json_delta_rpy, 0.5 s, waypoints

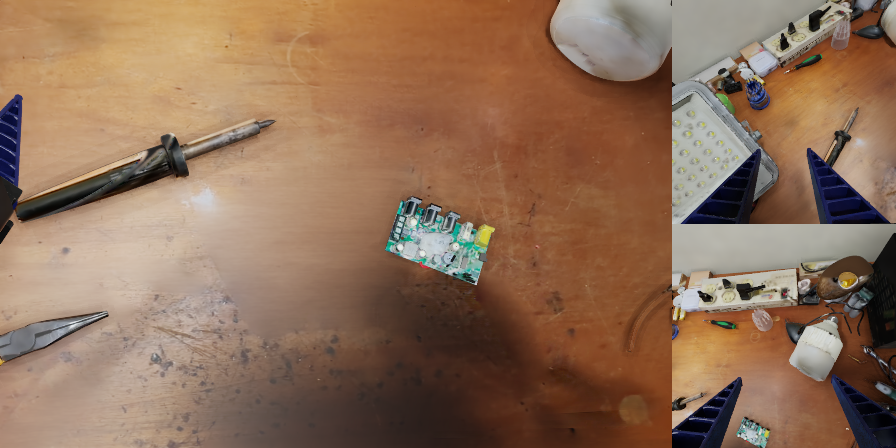R 397 -154 231, 63 10 -77, 3 -99 -10, 90. L 333 260 170, 71 -37 -59, -54 -83 -14, 48. Camera 154 201 709, 18 -24 -95, -5 -97 23

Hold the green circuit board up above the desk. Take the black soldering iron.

{"right": {"position": {"x": -104.3, "y": 87.0, "z": -160.9}, "rotation": {"roll": -6.9, "pitch": 36.8, "yaw": -22.4}}, "left": {"position": {"x": -13.6, "y": -84.0, "z": -102.4}, "rotation": {"roll": 0.8, "pitch": 14.8, "yaw": -33.0}}}
